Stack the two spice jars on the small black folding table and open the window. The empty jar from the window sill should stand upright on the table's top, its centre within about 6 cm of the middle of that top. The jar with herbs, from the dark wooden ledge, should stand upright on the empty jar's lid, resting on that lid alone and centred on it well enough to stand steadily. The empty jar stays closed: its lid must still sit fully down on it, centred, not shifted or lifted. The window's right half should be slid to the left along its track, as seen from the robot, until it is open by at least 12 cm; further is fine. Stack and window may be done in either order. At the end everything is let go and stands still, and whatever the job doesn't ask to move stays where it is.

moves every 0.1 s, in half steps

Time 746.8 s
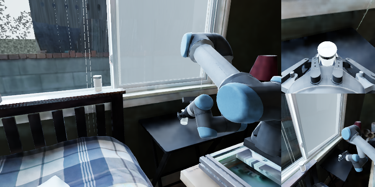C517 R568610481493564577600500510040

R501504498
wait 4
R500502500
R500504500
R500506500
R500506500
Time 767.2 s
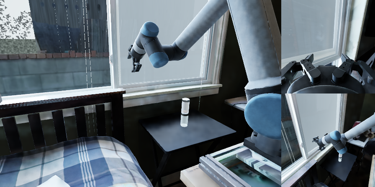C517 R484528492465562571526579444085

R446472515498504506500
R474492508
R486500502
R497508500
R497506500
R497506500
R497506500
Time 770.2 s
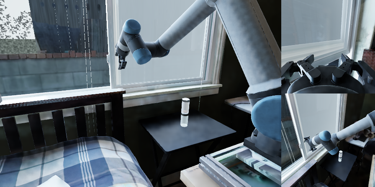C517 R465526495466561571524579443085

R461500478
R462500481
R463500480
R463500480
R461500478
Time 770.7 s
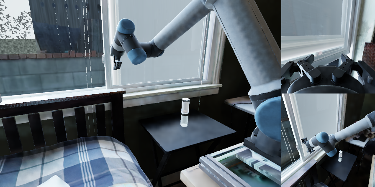C517 R459526492466561571524579443085

R461500478
R461500478
R461500478
R461500478
R463500480
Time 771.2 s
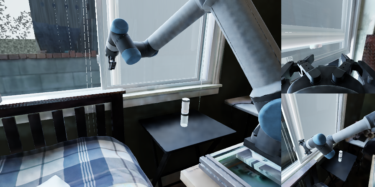C517 R452526490466561571524579443085

R463500480
R461500478
R461500478
R461500478
R463500480
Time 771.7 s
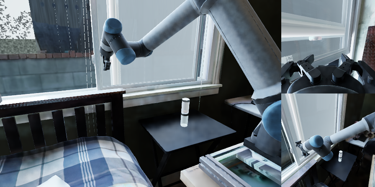C517 R446526487466561571524579443085

R461500478
R462500477
R462500477
R464500478
R464502481
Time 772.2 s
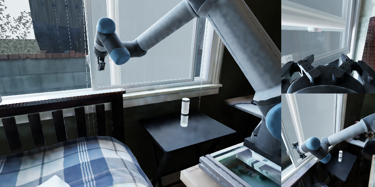C517 R439526484466561571524579443085

R484502485
R500500490
R513498490
R517490490
R524474478
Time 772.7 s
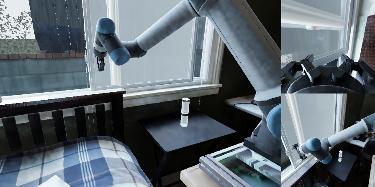C517 R440526481466562571524579443085

R529458464
R533446452
R535444446
R528454456
R522464467
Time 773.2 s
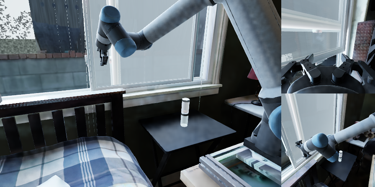C517 R446517472465562571524579443085

R512480484
R506486492
R502494497
R502494497
R504494498
R503492500
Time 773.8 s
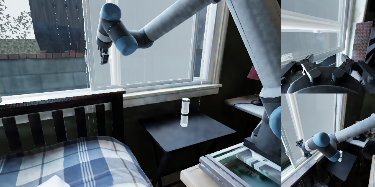C517 R447515471465562571524579443085

R503496500
hold
hold
hold
hold
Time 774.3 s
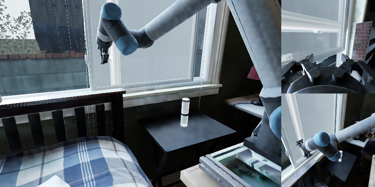C517 R447515470465562571524579443085

hold
hold
hold
hold
hold
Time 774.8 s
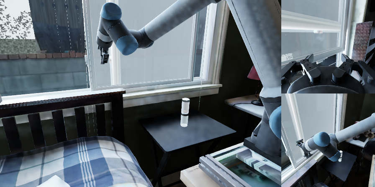C517 R447515470465562571524579443085

hold
hold
hold
hold
hold
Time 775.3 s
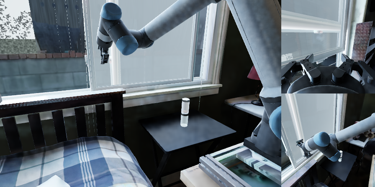C517 R447515470465562571524579443085

done
